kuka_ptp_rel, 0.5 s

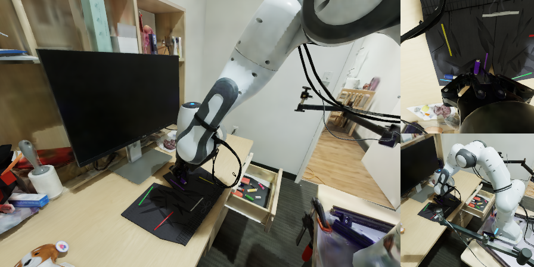R joints 0 42 -2 -114 0 165 6, 632 -22 35, 15 -2 -99, 11 99 -1, 28. Camera 277 390 526, 49 -75 -45, -82 -57 6

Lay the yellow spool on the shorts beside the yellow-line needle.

PTP_REL {A1 -14.71, A2 -8.66, A3 4.97, A4 -14.16, A5 -2.35, A6 2.76, A7 -20.95}
GRIP(28.1)
